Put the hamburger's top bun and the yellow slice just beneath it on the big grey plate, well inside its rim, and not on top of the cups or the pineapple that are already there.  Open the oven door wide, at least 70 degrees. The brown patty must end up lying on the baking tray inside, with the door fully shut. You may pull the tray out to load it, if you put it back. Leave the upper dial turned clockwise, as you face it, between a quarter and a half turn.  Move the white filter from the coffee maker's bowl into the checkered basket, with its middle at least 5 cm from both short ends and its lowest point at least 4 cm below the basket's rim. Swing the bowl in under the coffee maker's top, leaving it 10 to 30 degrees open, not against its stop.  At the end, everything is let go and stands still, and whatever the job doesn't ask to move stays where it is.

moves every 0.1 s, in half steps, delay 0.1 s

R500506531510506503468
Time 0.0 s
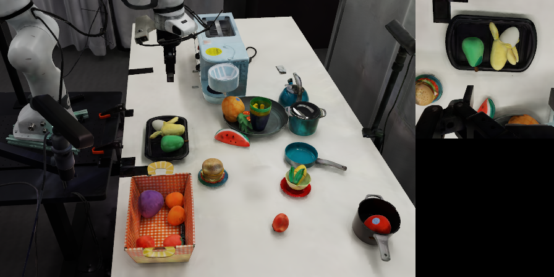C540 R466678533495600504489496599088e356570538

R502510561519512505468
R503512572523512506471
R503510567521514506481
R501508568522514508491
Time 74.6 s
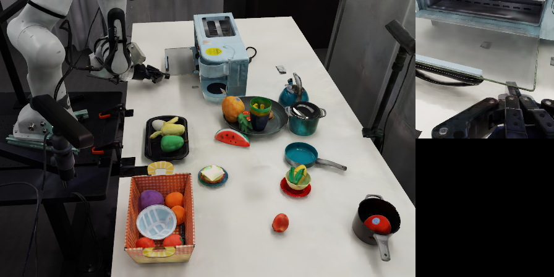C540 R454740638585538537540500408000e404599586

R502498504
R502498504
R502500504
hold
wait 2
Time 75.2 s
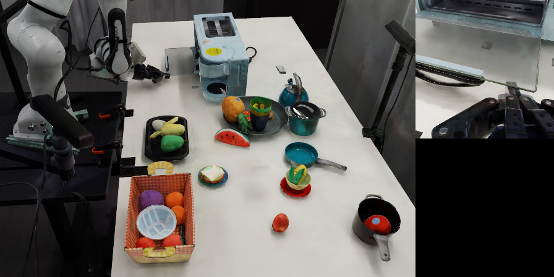C540 R454740638585537537540500409000e404599586

R501468498
R503438500
R510418498
R514424499
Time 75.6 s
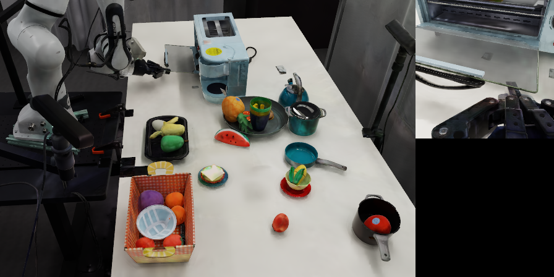C540 R455732639585536538541500409000e401593582

R521438499
R528440500
R540440502
R546446504
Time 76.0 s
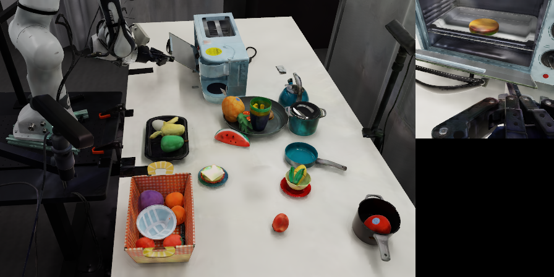C540 R461718639585537538540500408000e394584573

R552456506
R555464506
R550474505
R543482504
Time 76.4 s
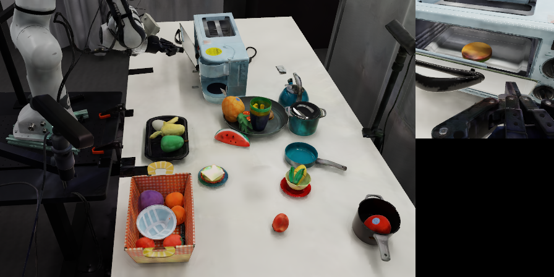C540 R472709640585536537540500408000e391580568

R522494502
R520496504
R522498505
R527498504
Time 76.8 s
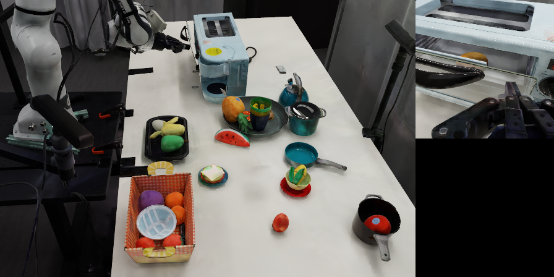C540 R478706641585536537540500408000e392581567

R513502503
R507504501
R509502502
R514502501
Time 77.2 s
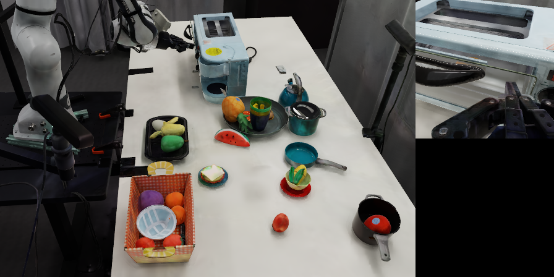C540 R482705641585536537540500408000e394581567

R512502502
R509504502
R510504503
R510504503
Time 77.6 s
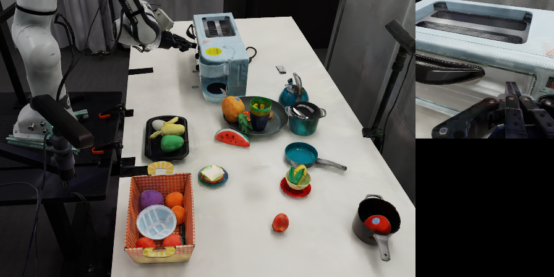C540 R484705641585536537540500408000e395582567

R506504502
R504502501
R504502501
R504502501
R504502501
R503502500
R503502500
R503502500
R503502500
R503502500
R503500500
R503500500
hold
R487502487503510490528
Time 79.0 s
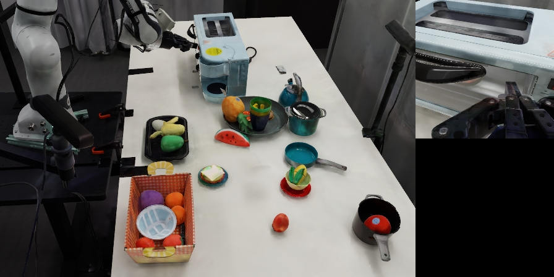C540 R485705641585537538541500409000e395582567

R469502475506520479528
R461506463510526472525
R460512467509522474516
R485514465509522474506
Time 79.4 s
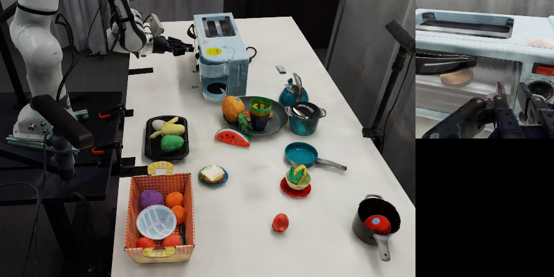C540 R480706636594522527528500404025e395584572

R493518461509522476500
R495512478506512487500
R503508487505508491500
R515504484505510491500
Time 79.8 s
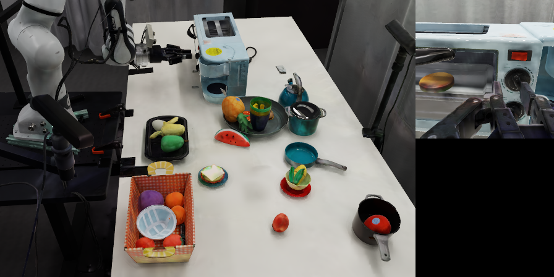C540 R480708630598507516516501401028e401592580

R514512480504512488500
R503512490502506491500
R504502498
R507498498
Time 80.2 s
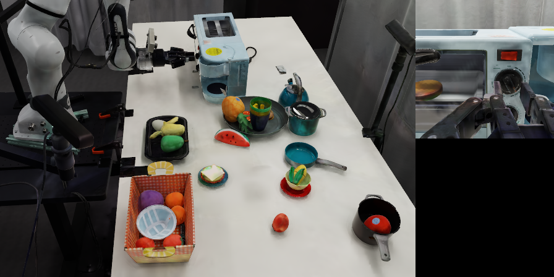C540 R483710628599499511511503401028e404596583

R510500500
R509502502
R510502503
R507502501
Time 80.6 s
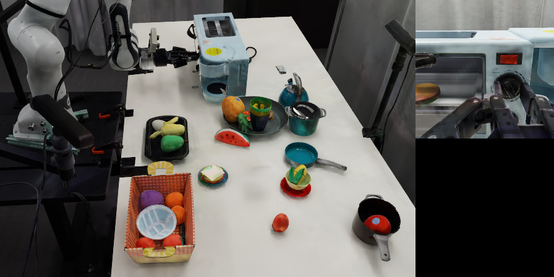C540 R486709628599499510510503401028e404596583

R502504501500500503472
R494504501500500503472
R496502499500500500475
R499500502500500500485
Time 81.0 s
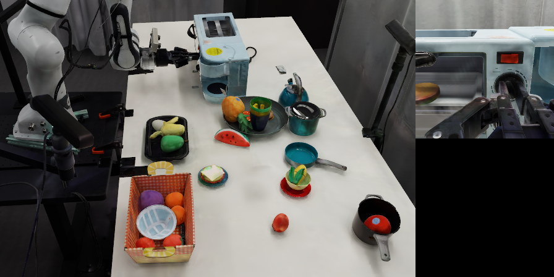C540 R486710628599500510510503401013e405596583

R499498502500500500490
R499498502500500500490
R499498502500500500490
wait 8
R499498502545500505490
R499498502588500509490
R499498502599498508490
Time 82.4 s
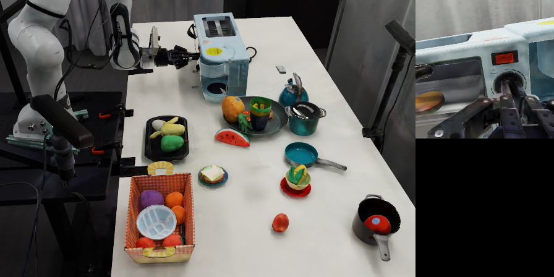C540 R486710628600501510509527404011e405596582

R499498502599498508490
R500498500597498507490
R500498500599500508490
R500498500599500508490
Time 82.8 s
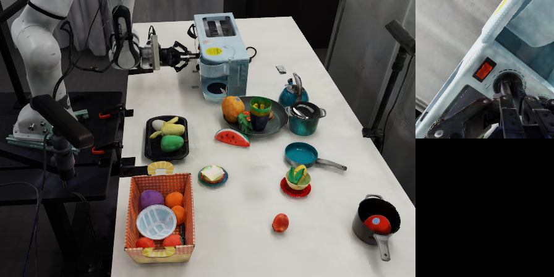C540 R486710628600501510504586449011e409597579

R500498500599500508490
R500498500599498508490
R500498500597498507490
R500498500599500508490e516506487
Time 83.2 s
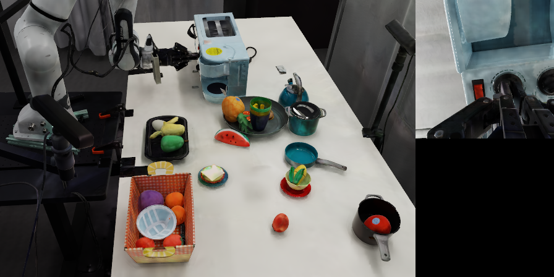C540 R486709628599501510497597523011e412598575

R500500500599500508490e513506487
R500500500555500506490
R500500500510500500490
hold
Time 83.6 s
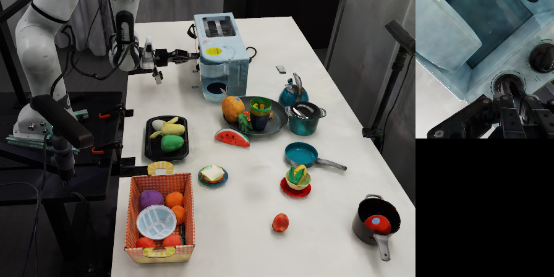C540 R486709628600501510493572569011e415599573

hold
hold
R500500500501500498524
R500500500501500498524
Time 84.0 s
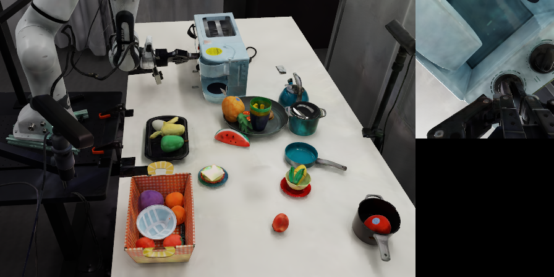C540 R486709628600501510493573568011e415599573

R500500500501500498524
R498508496500500503514
R498504496500500503505
hold
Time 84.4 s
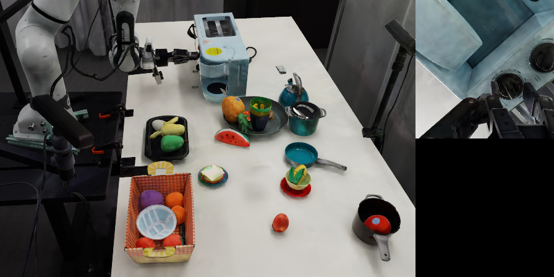C540 R486709628600500510493572569035e415599573

hold
hold
hold
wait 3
R474494497500500500540
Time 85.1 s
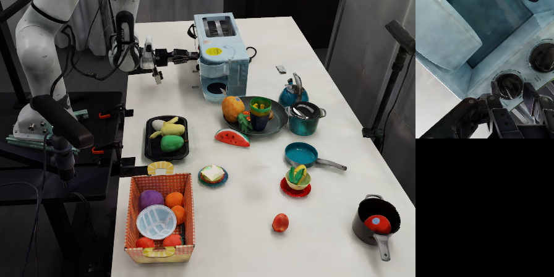C540 R486709628599500510493572569035e414599573

R453490495500500500540
R444484493500500497540
R471490497500500497540
R481496498500500500532
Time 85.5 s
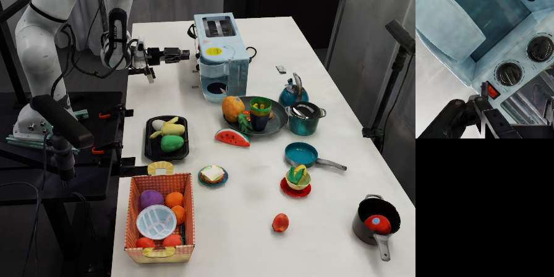C540 R478707627599500510493572569061e412597573

R481496498500500500522
R474492497500500500513
R478492498
R484496497
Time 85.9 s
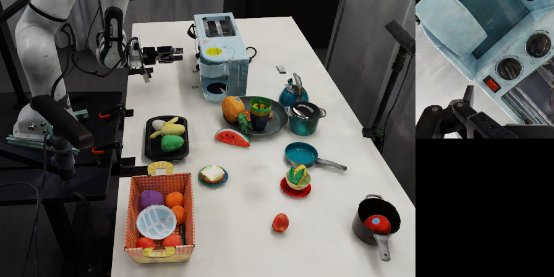C540 R474706627599501510492572569088e410595574

R486496499
R486494499
R484494500
R486496499
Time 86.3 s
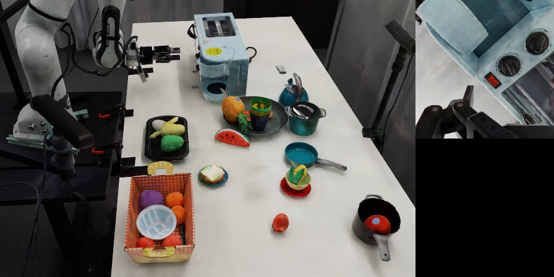C540 R471706626599501510492572569088e409595574

R493498499
hold
hold
hold
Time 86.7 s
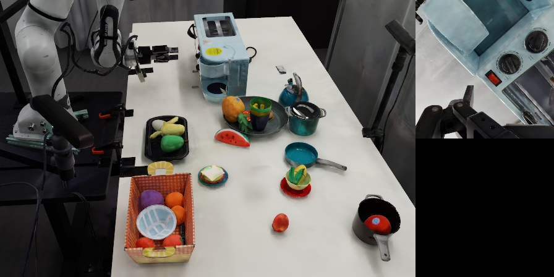C540 R469705626599501510492572569088e409594574

hold
hold
hold
hold
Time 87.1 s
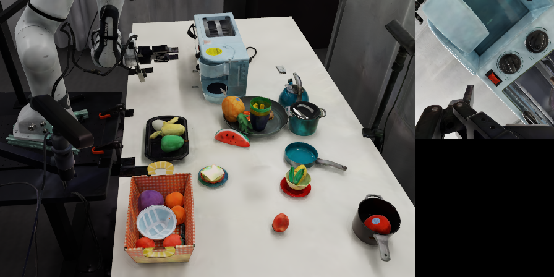C540 R469705626599500510493572569088e409594574

hold
hold
hold
hold
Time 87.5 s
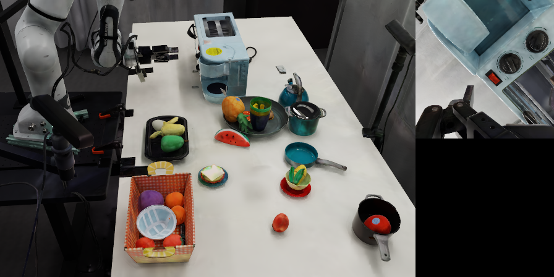C540 R469705626599500510493572569088e409594574

hold
hold
hold
